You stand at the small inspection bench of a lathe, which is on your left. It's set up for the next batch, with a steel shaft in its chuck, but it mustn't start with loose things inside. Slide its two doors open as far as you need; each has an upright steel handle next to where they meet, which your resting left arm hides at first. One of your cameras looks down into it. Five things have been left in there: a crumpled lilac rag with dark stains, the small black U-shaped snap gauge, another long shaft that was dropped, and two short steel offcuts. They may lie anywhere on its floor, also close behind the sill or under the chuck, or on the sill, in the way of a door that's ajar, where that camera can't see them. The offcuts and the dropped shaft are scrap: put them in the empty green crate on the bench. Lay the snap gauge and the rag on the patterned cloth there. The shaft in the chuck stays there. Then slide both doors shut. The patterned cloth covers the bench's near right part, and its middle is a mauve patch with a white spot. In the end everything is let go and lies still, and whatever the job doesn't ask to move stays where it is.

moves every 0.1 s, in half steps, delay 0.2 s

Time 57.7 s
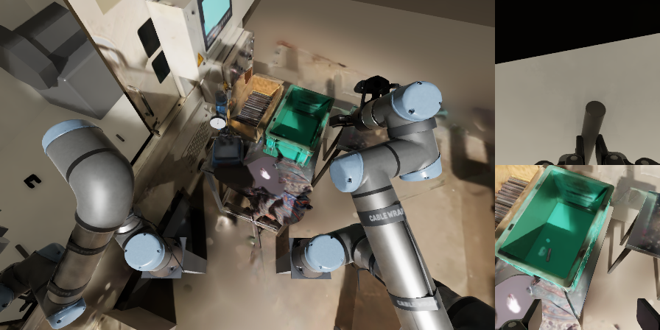C563 R585649364500587549600501498087 L305721261447579532448500414015

L509492496
L518480494
L540460496501496494490
L555440500502492490490
L558442504503488486490
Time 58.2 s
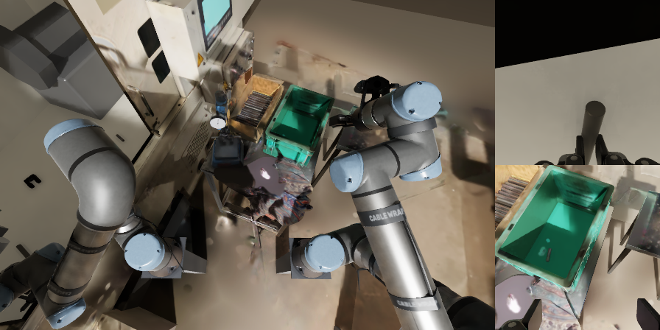C563 R585649364500587549600501498087 L307720261448579532448501414015

L557448510503488486490
L541464509503490488490
L525478505502494492490
L514486501
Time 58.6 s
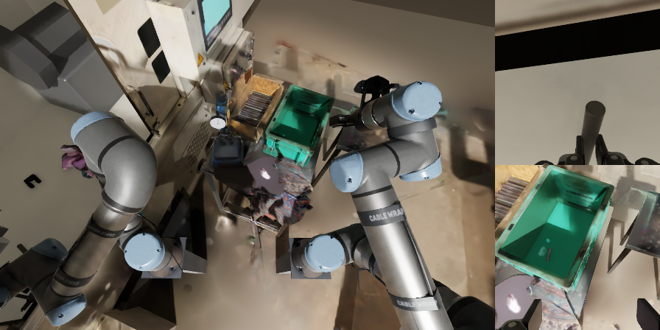C563 R585649364500587549600501498087 L314714262451581531452505412015

L506492499
L502494498
L500496498
L498496498
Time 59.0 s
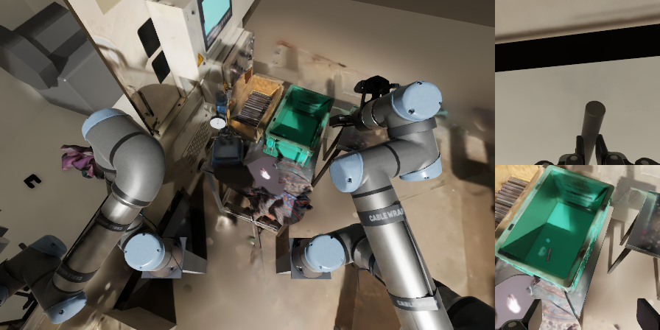C563 R585649364500587549600501498087 L315713263452582531453506412015

L498498498
hold
hold
hold
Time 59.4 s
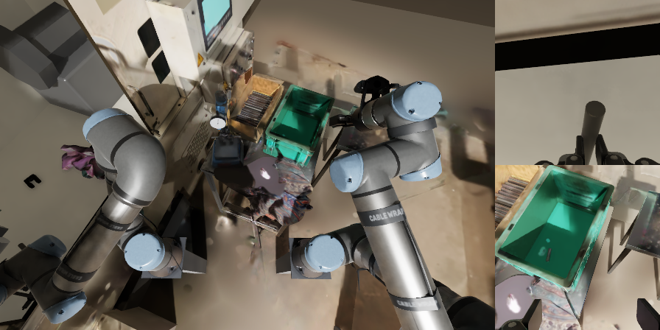C563 R585649364500587549600501498087 L315712262452582530454506412015

hold
L504492509
L508482518
L529468545495504495490
L548454570490508492490
L586448596477516483490
L618446616468524477490
L647448626461532473490
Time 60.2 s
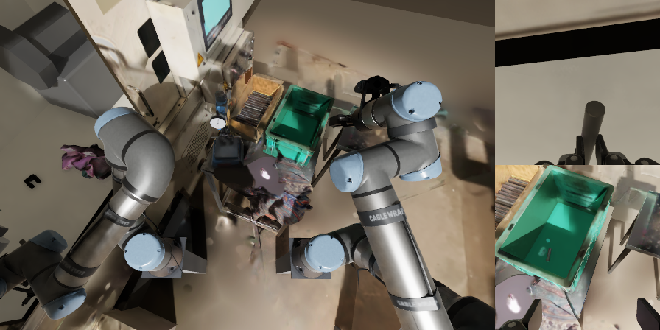C563 R585649364500587549600501498087 L319708268455584529452504412015

L668450630457538472490
L681450629456548474490
L688450626458556477490
L690448625461566479490
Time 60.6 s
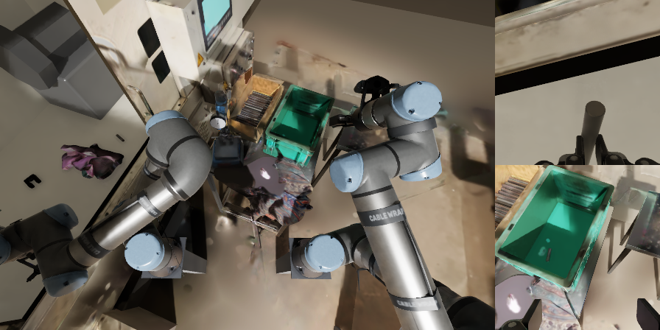C563 R585649364500587549600501498087 L336702284468593520441497420015

L690446623465576482490
L690444623471586483490
L691442621475596484490
L690444615481602486490
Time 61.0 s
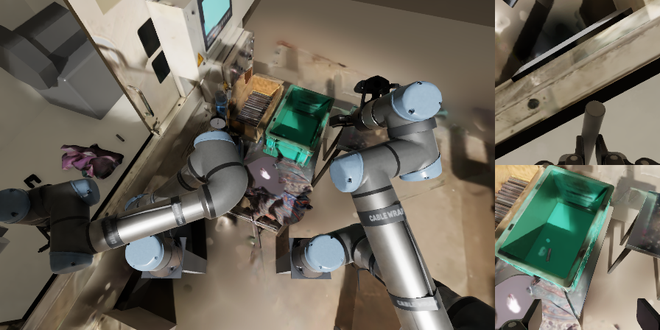C563 R585649364500587549600501498087 L359695299481597512420492440014

L691444611485608486490
L690446605489610485490
L689448600491612486490
L692450595493612484490
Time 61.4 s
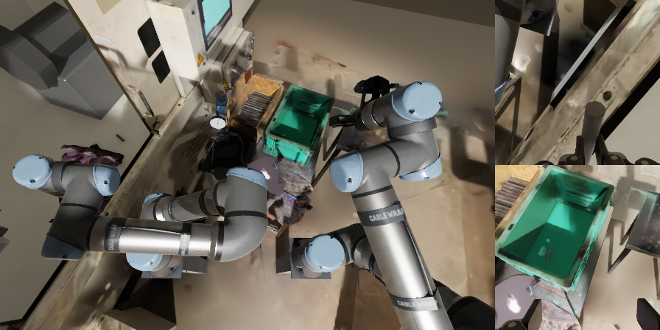C563 R585649364500587549600501498087 L381688314492599510402494480014

L693452591495612485490
L700454588498612483490
L707454586499610484490
L711456584499606484490
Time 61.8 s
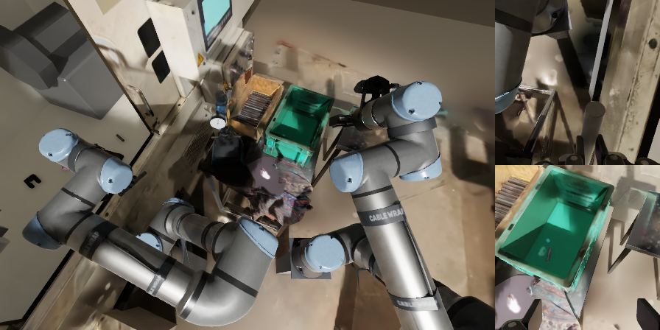C563 R585649364500587549600501498087 L403682326503600509404500526014

L716458581499602484490
L716460581501594486490
L718462582501586486490
L718466582501576488490
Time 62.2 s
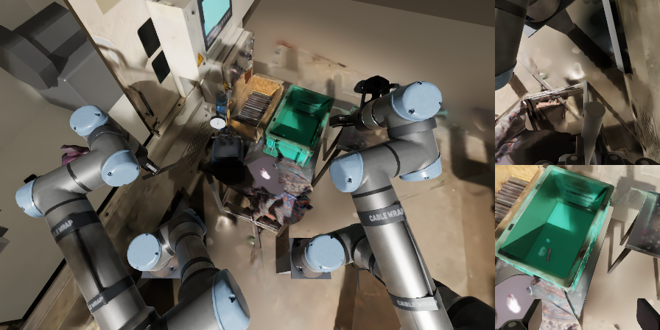C563 R585649364500587549600501498087 L428677336513599506424506565014

L719470584501568488490
L719476586500556490490
L718480590500548492490
L715488594499538494490
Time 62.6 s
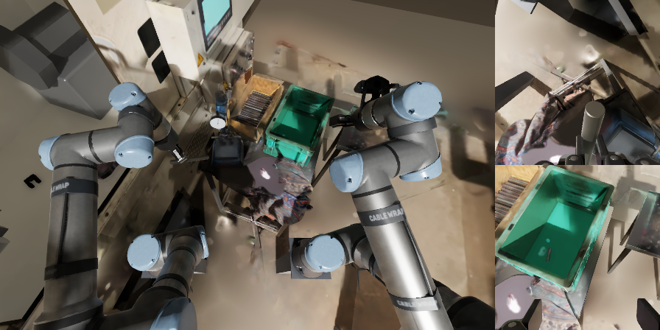C563 R585649364500587549600501498087 L453673347519598501448509585014

L712494599501530496490
L709504604500518498490
L705512612500510502490
L699522619501498504490
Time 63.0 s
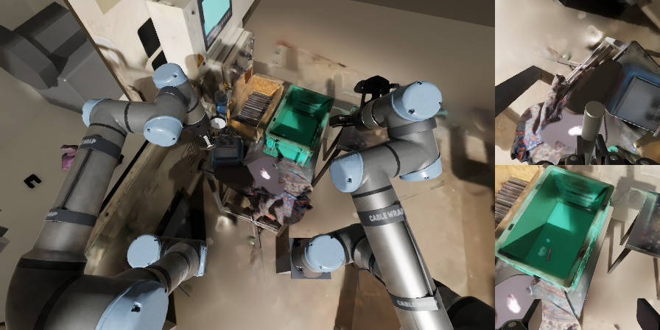C563 R585649364500587549600501498087 L478671359521598498462510592014

L694530624501492506490
L689540631505482507490
L683546636507474508490
L676554640509466508490
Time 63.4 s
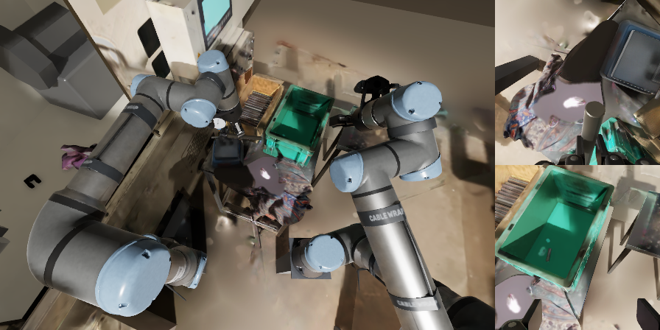C563 R585649364500587549600501498087 L502674374519598499461509592014

L672560643511460506490
L665570646513452505490
L661578647515448505490
L655592646516442501490
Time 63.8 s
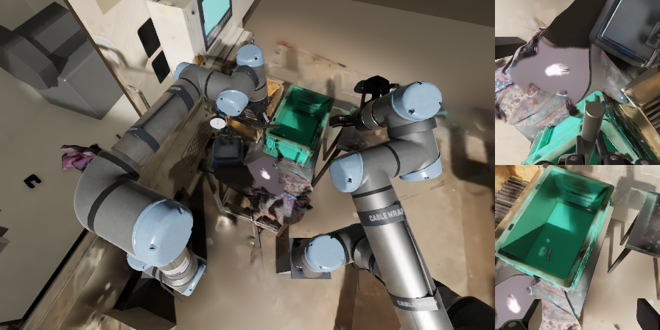C563 R585649364500587549600501498087 L525681394516599507445503584014

L651602643516440499490
L646618638517438496490
L642628631518436494490
L635642621518436492490
